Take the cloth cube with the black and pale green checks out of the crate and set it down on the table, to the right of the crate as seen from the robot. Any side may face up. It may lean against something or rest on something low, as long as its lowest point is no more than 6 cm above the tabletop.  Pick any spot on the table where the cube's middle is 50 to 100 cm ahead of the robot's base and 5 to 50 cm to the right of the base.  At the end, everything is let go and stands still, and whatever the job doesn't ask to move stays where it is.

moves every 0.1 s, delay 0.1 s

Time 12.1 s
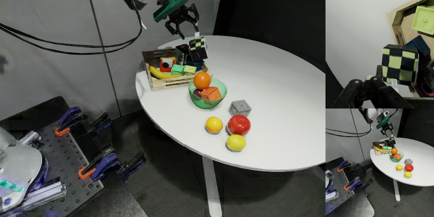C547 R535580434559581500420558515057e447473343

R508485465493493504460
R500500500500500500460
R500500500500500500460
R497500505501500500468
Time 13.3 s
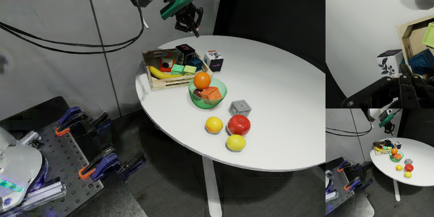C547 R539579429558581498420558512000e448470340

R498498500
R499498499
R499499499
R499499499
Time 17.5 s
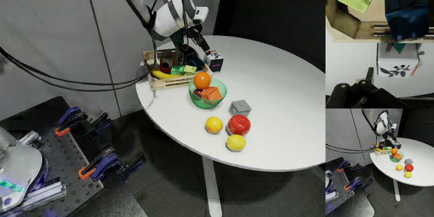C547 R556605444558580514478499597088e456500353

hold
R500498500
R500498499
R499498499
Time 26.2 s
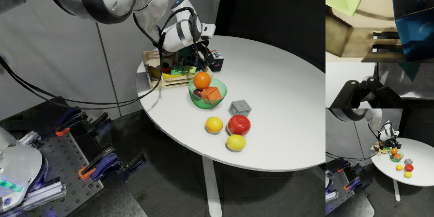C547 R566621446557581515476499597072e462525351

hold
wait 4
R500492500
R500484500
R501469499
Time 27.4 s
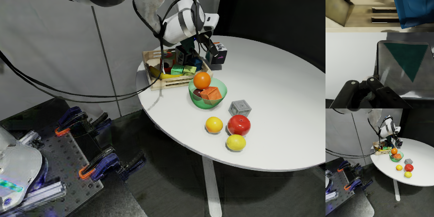C547 R569606445558580516478497597072e463513350

R519472452498497502490
R518486451497496502490
R510496464497495502490
R509501467498495501490
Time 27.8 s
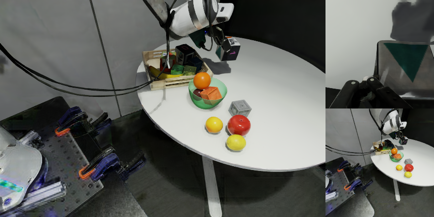C547 R577598431558580515479497598072e465502345

R510503469498495501490
R514503465498495501490
R513501471498495500490
R516500470498495500490
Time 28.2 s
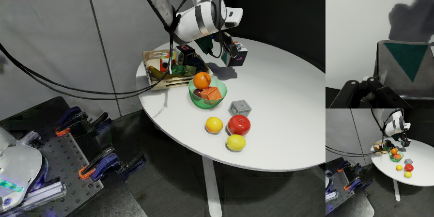C547 R582600420557580516478497597072e468499341

R517500469498495500490
R519500466498495500490
R514500474499495501490
R515501473499495501490
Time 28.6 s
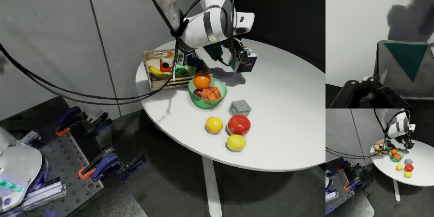C547 R588600409557580516477498597072e471498336

R516501472499495501490
R519501468499495501490
R515500476499496500490
R517500474499496500490
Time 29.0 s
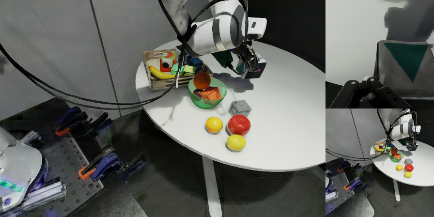C547 R594601399557581516476498597072e475497331

R518501473499495500490
R520502469499495501490
R517502475500495501490
R519507474500496500490
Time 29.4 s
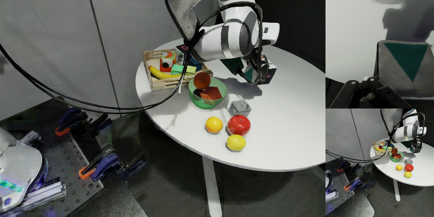C547 R599601389557581516475498597072e478497326

R520512474500496500490
R522517472500496500490
R519516480500496500490
R521523482501496499490
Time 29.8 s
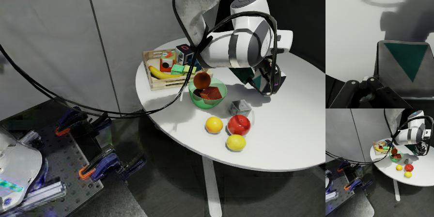C547 R603604379556582516474498597072e481499320

R521526487501496499490
R521529490501497499490
R520523495501497498490
R518522499501497498490
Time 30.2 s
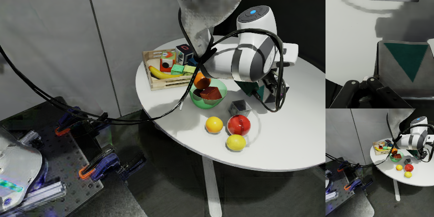C547 R605611373555582517474498596072e483503317

R517520502500497498490
R516518503500497498490
R515517503500497498490
R514515502501497498490
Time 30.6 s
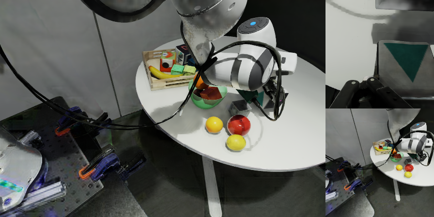C547 R606616373555582517473498596072e484508317

R514511502501498498490
R513510503501498498490
R513509503500498498490
R512510503500497498490
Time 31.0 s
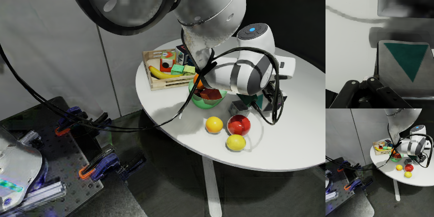C547 R607618372555582517474498596072e485511317

R511511503500497498490
R511509503500497498490
R511507503500498498490
R511504504500498498490
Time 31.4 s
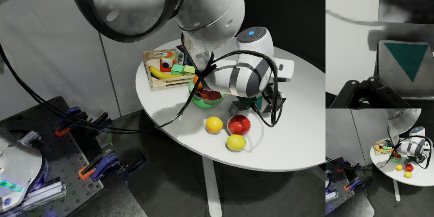C547 R607621372555582517473498596072e485513317

R511503504500498498490
R511502504500498498490
R510503503500498498490
R509502503
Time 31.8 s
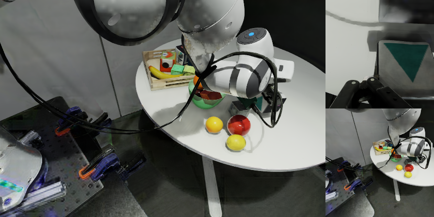C547 R608621373555582517473498596072e485514317

R509500503
R507500502
R506500501
R505500500
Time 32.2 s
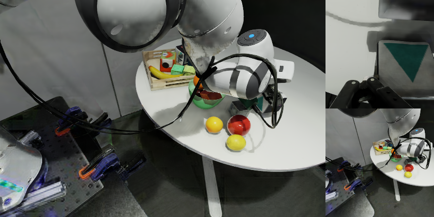C547 R609621373556581518472498596072e485516317

R504500500
R504499500
R504499500
R504499500
R501499499500500499517
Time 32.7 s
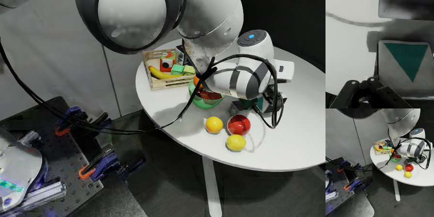C547 R609622373556581518472498596072e485517317

R498499498500500499517
R498499498500500499517
R498499498500500499510
R495491497
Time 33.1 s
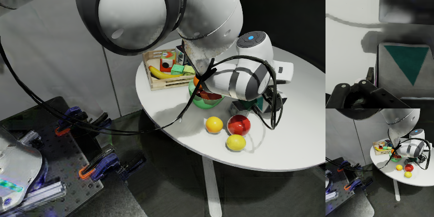C547 R608623373555581518471498596088e485517317

R492483496
R486472494
R479462492
R473450490
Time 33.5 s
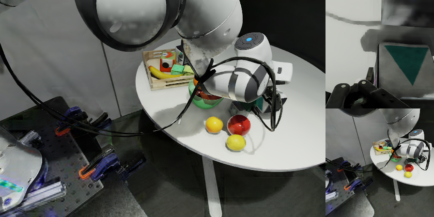C547 R608620373557580520470498595088e485512317

R467442488
R467442487499502503500
R468446487499502503500
R473462488499502503500
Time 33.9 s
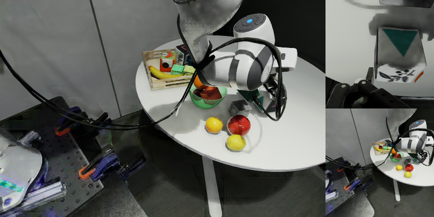C547 R603606372557579520470498595088e482500317

R478477489499502503500
R483489491499502503500
R487494492
R490495493
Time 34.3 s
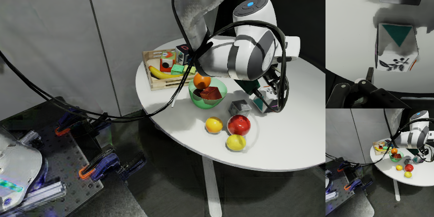C547 R600602371556580519470498595088e480492316

R492493494
R495492495
R496492496
R498495497
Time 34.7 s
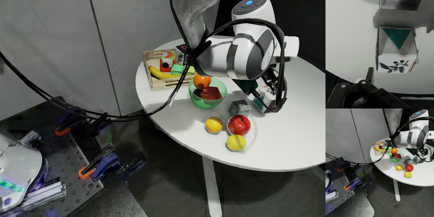C547 R598600370556581519471498596088e479490316

R499499498
R500502499
R501503500
R501503501
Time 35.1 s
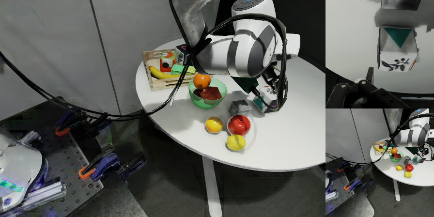C547 R597600369555581518471498596088e478488316

R502502502
R502501502
R502501502
R502501502
R502501502
R502501502
R502501502
R502501502
R502501502
R502501502
R502501502
R502501502
hold
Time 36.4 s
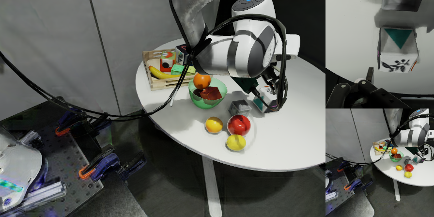C547 R598600369555581518471498596088e478489316

hold
hold
hold
hold
